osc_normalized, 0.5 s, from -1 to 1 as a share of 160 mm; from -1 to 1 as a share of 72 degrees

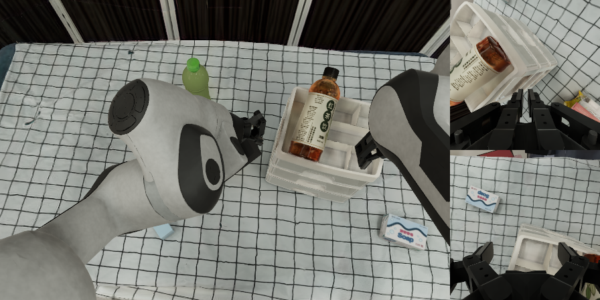R 506 -285 273, -15 1 -99, -10 99 2, 85. L 533 -31 260, 26 -49 -83, -47 68 -56, 9. Camera 271 -2 871, 36 4 -93, 10 -100 0

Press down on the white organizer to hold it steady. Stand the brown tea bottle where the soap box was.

[0.517, 0.578, 0.331, -0.012, 0.022, -0.224, -1.00, 0.010, -0.273, -0.023, -0.039, -0.064, -0.113, 1.00]
